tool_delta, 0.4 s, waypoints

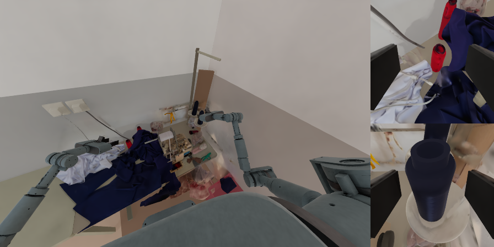R 180 548 679, -30 58 76, 91 -6 40, 68. L -492 651 450, 15 63 76, 98 -1 -19, 70. Base. Head -19 45. Camera 880, 4 69 72, 100 -6 0

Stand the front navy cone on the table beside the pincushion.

R498501512500500500441 L500500500500500500499 E500500
